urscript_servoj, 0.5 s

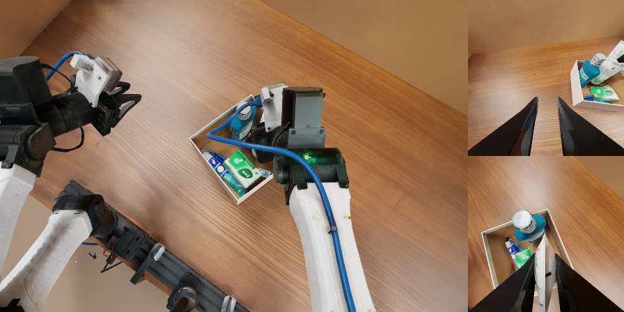R joints 36 104 83 -36 -8 -13, 362 42 173, 35 44 -83, 78 -63 -1, 23. L joints 34 46 37 -34 37 31, 256 306 217, 83 -16 -54, -19 -98 1, 32. Camera 146 -22 758, 22 15 -96, 56 -83 0
servoj([0.6338, 1.8102, 1.4519, -0.6364, -0.1475, -0.2271]) # right
rq_move(196) # right
servoj([0.6007, 0.8008, 0.6491, -0.5973, 0.6379, 0.5355]) # left
rq_move(173) # left

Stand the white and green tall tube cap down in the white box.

servoj([0.6295, 1.8025, 1.4449, -0.6340, -0.1382, -0.2230]) # right
rq_move(255) # right
